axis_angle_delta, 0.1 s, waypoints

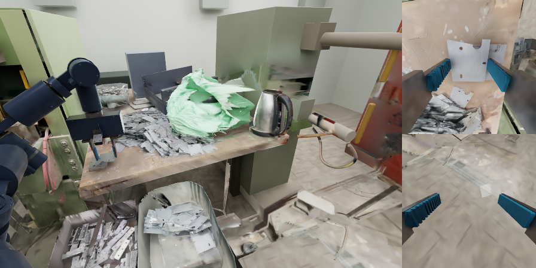R 638 -430 -474, 74 -4 -68, -3 -100 2, 92. L 426 654 43, -1 -1 -100, -75 66 0, 57. Base. Head 34 28. Camera 130 37 443, 73 49 -48, 55 -84 -1

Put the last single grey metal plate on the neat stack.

right position: 0.0 0.0 0.0; rotation: -0.43 0.27 -0.86 0.3; gripper: 9.2
left position: 0.1 0.6 0.0; rotation: 0.19 0.00 -0.98 0.1; gripper: 5.0
base: 0.0 0.0 0.0
head: -0.3 0.0
